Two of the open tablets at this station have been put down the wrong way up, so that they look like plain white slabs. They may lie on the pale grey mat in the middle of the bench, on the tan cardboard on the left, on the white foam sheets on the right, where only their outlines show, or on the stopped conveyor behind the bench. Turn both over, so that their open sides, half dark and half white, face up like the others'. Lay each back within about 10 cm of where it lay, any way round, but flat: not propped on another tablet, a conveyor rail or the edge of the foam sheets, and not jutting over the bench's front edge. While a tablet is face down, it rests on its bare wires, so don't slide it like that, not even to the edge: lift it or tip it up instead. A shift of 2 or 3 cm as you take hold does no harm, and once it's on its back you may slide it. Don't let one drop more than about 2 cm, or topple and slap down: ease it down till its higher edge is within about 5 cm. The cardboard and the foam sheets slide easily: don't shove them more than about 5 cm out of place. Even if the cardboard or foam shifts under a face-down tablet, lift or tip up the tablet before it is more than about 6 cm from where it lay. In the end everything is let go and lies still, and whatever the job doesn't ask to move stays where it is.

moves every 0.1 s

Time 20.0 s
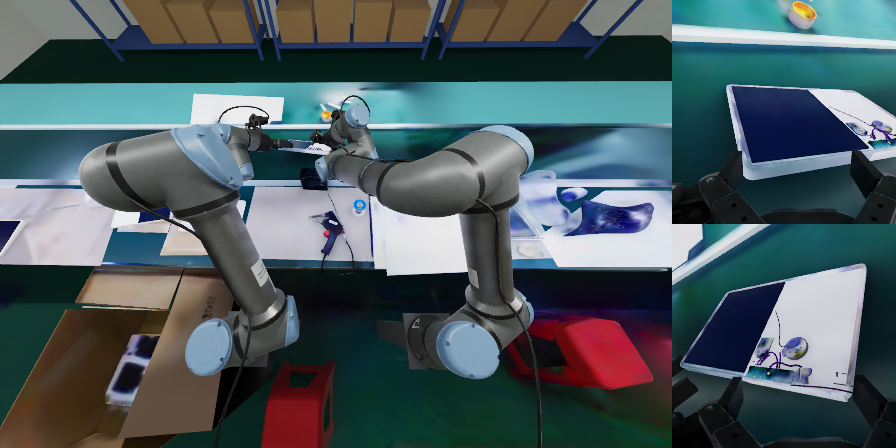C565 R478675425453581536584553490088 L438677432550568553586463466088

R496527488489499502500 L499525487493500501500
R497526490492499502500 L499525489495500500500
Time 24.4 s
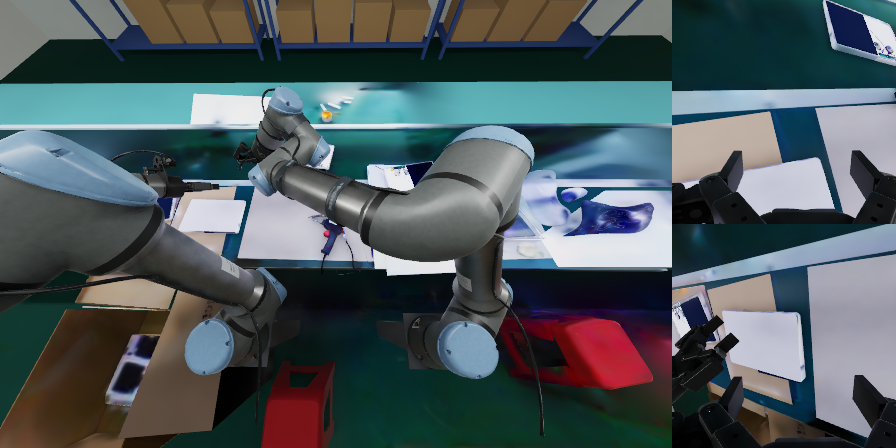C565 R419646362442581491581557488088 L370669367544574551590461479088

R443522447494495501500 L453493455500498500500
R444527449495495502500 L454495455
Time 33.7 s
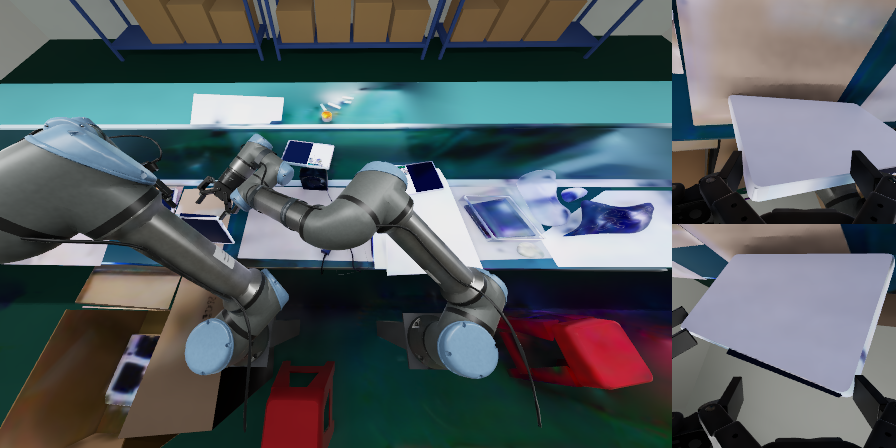C565 R383655332440531426579534449088 L342662334539578450592473529088

R501507529514500500500 L504508532504500499500
R501508527525500500500 L504508532511500499500
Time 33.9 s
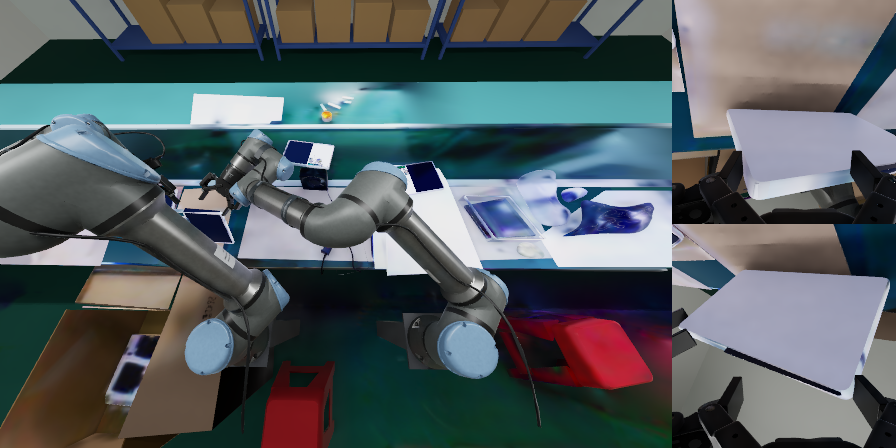C565 R383657337440539430580538453088 L342664340539579453592471528088

R501507526527500499500 L504509533512500499500
R501508525527500500500 L504512531512500499500
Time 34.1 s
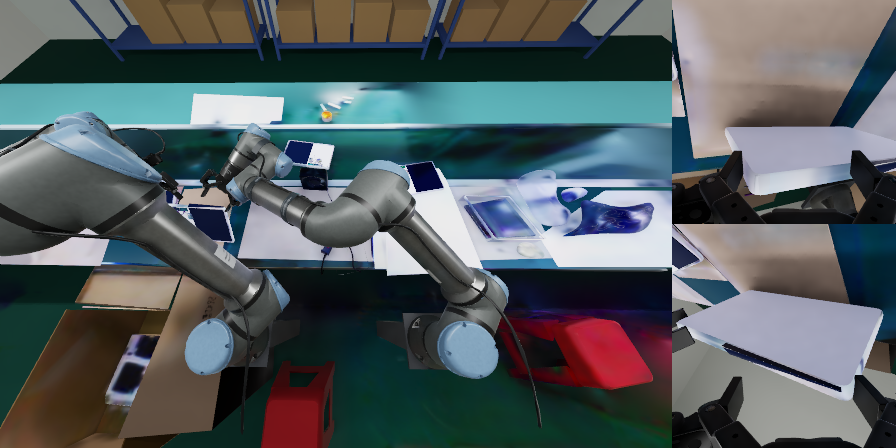C565 R384659342440550438580545460088 L343665346539583460592469526088

R500510523525500500500 L503513529511500499500
R500513522522500500500 L503517527510500499500
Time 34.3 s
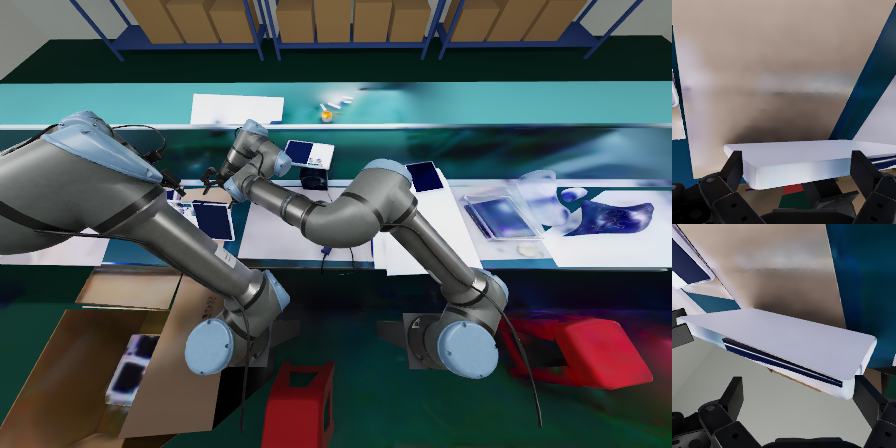C565 R384662346440559446580551467088 L343668351539585465592467523088

R500515521521500499500 L503518526509500499500
R500518519518500500500 L503521524508500499500
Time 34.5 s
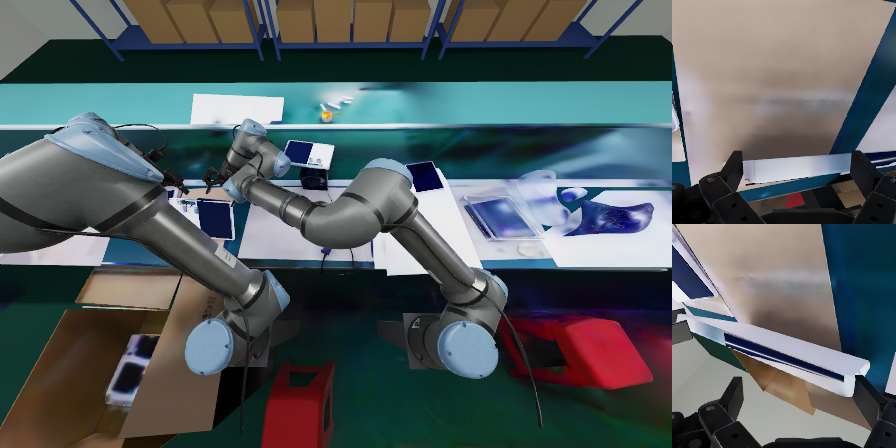C565 R384665350441566454580554474088 L343671355539587470591466522088

R500520518517500500500 L503522522507501499500
R500522516514500500500 L503525519506501500500
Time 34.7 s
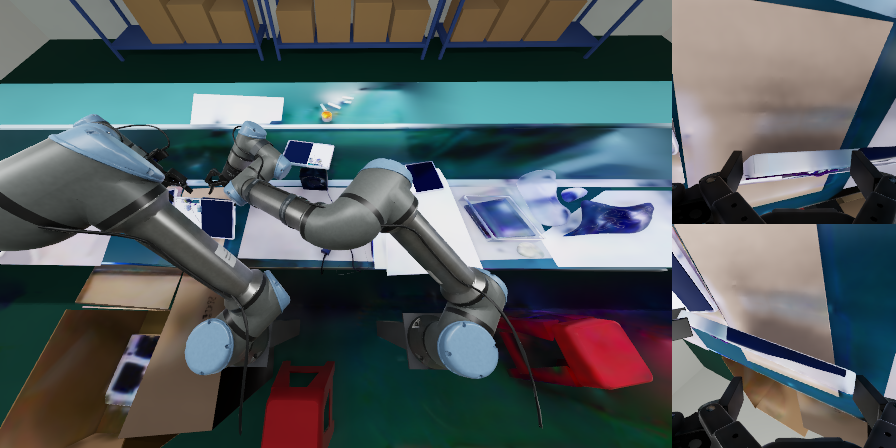C565 R384670353441570461580556479088 L343675359539588474592465520088

R500523515512499500500 L503526518505500500500
R500524512509499500500 L503527515504500499500
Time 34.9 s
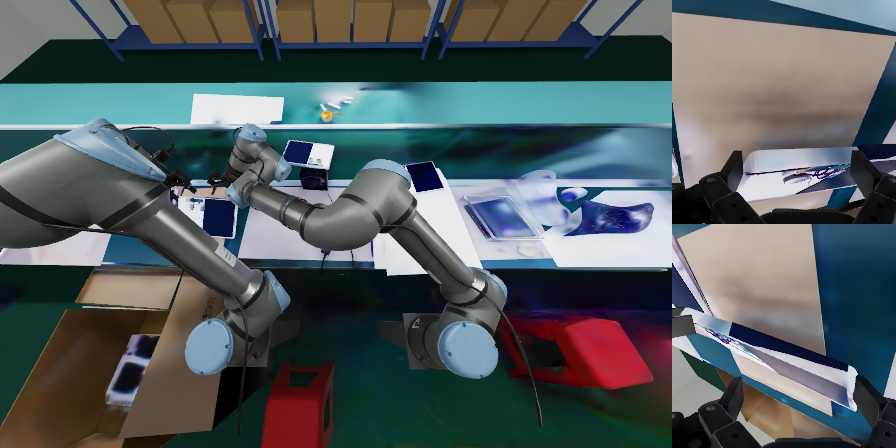C565 R384674356441573466580558484088 L343679362539589477592465519088

R500525510507500500500 L503526513503500499500
R500522507505500500500 L503524508
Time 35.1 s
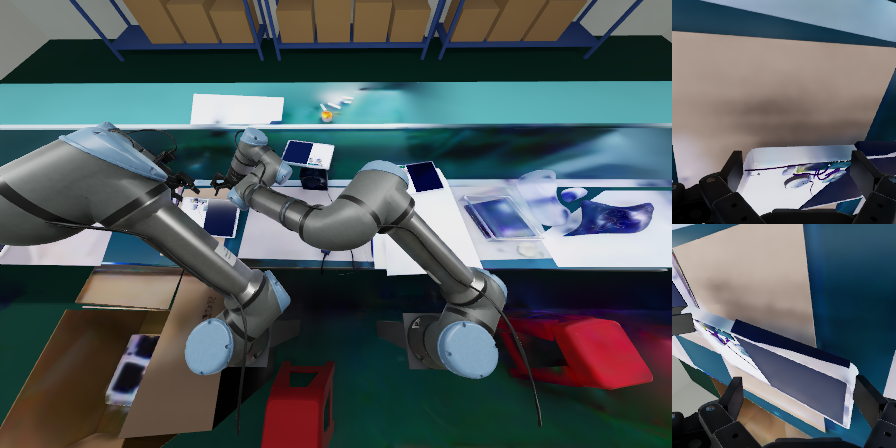C565 R384678358441574469580558486088 L343684364539589478592464518088

R499520505503500500500 L503521506
R499516502 L502517504
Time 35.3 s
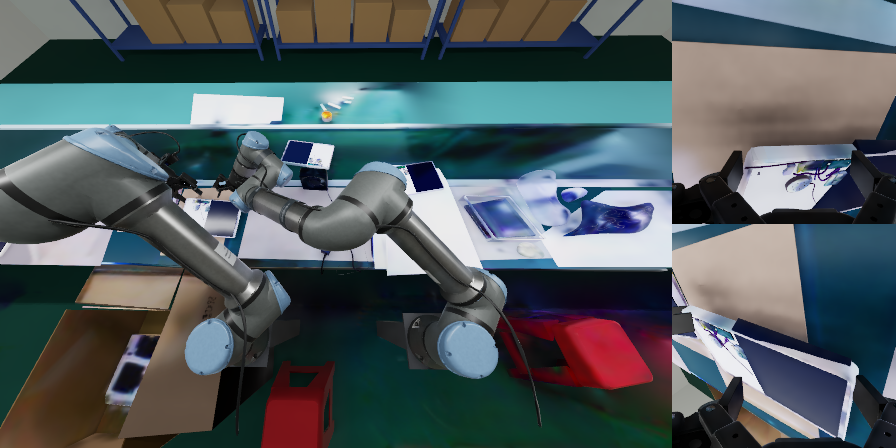C565 R384682359441575470580558487088 L343687365539589479592464518088

R499513502 L502515503
R499507501 L502510502
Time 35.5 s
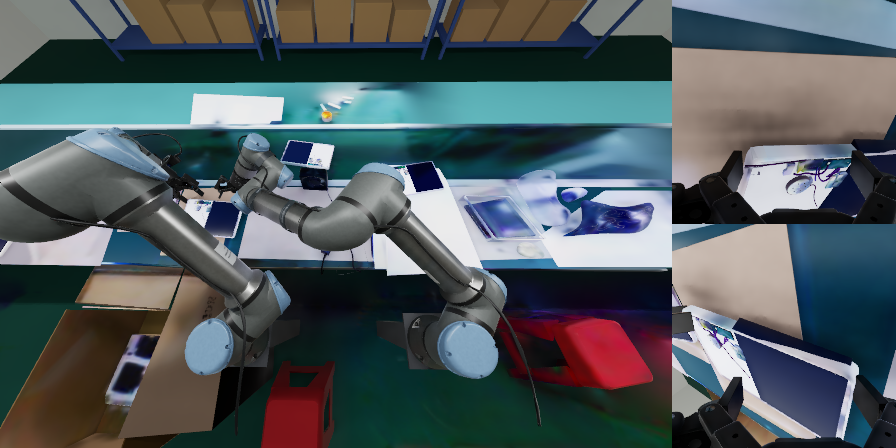C565 R384684359441575470580558487088 L343689365539589479592464518088

R499505501 L503507501
R500501501 L501504501
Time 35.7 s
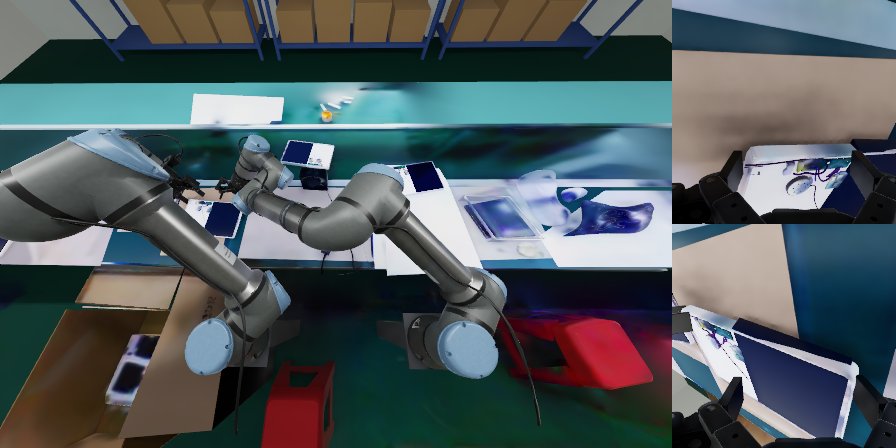C565 R384685359441575470581558487088 L343690366539589479592464518088

R502499501 L500503501
R505498500 L497501501
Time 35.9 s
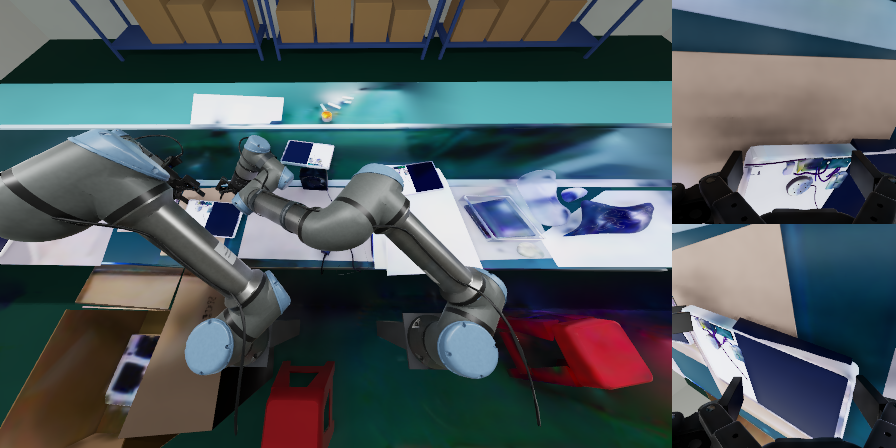C565 R384686359441575470581558487088 L343690366540589478591464518088

R507496500 L494499501
R509492501 L491496501
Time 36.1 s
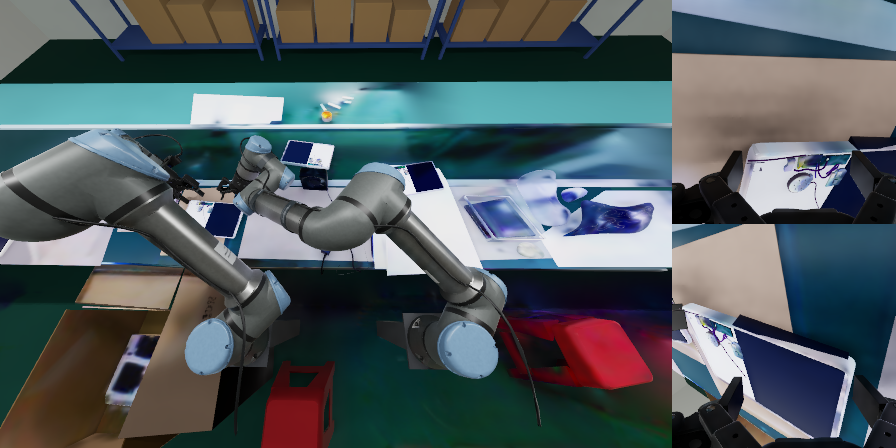C565 R385686359441575470581558487088 L342690366540589478591464518088

R509489501 L491493500
R506491501 L494494500
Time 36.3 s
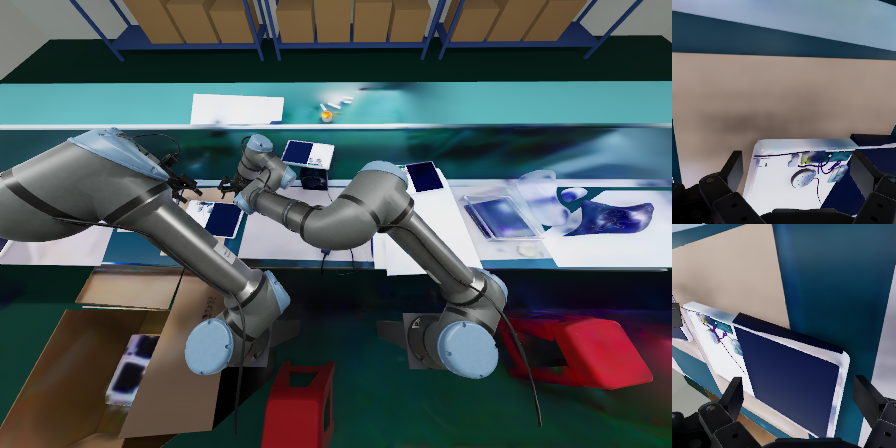C565 R387684359441575470581558487088 L341689366540589478591464518088

R502494501 L497498500
R500497501
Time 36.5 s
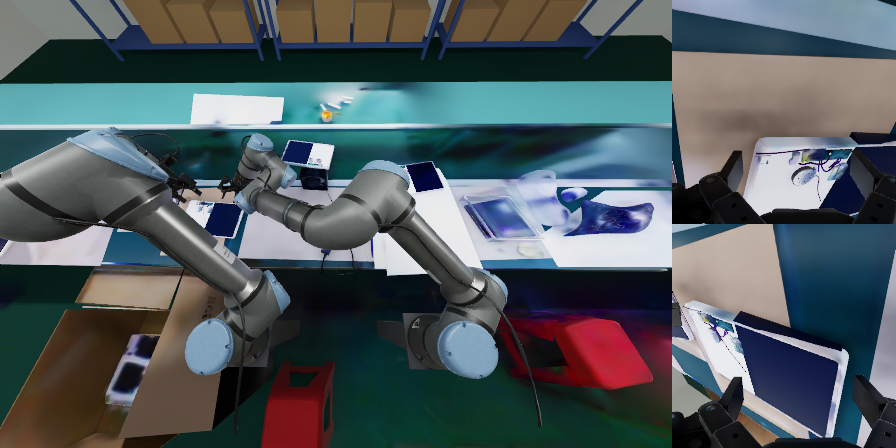C565 R387683359441575470580558487088 L340689366540589478591463518088

R500497501
R501497501
R501497501
R501498501
